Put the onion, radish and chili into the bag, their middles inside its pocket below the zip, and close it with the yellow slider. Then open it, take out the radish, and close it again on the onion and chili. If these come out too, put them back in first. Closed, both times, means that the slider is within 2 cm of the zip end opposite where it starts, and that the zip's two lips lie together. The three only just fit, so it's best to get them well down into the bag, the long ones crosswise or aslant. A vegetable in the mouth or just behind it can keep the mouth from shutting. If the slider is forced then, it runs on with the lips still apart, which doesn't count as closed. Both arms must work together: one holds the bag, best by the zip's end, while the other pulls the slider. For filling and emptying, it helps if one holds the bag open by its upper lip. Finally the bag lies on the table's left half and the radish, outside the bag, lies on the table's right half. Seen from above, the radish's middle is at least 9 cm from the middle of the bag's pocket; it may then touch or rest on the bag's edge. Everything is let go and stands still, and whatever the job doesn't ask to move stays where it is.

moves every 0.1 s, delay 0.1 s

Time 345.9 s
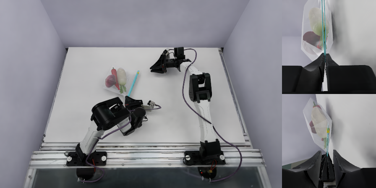C559 R511729430404526512526596493024 L477734382489516598519597486003

R500500495497497502500 L513491501503502496498
R500500496498497502500 L511491503503501496498
R500500497498498502500 L510492503503501496498
L510492503503501496498
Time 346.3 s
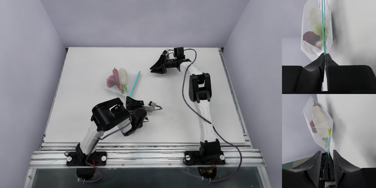C559 R511729429404525509525597492024 L477734381490516598519597486003

L509492503503501496498
L508492503503501496498
L506494502502500497498
L503495501
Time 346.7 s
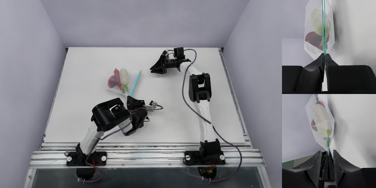C559 R511729428403524508524597491024 L479732382491515598521597487003

L502497501
hold
hold
hold
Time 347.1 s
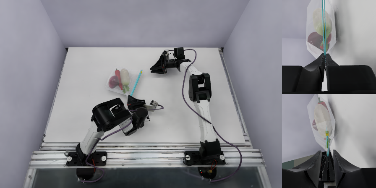C559 R511729428403524508524597491024 L480732382491515599521597488003

hold
hold
hold
hold
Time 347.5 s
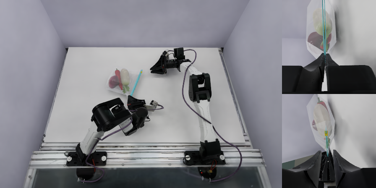C559 R511729428403524508524597490024 L480732382491514599522597488003

hold
R491501500501501500500
R482502500501502500500
R474503499501503499500
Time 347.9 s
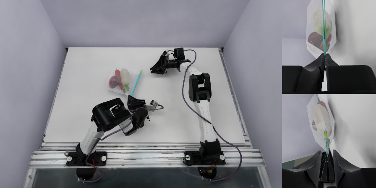C559 R511730428403524508523597490024 L480732382491514599522597488003

R471498502502504499500
R473493502504503499500
R475489504504502500500
R480489506504502500500
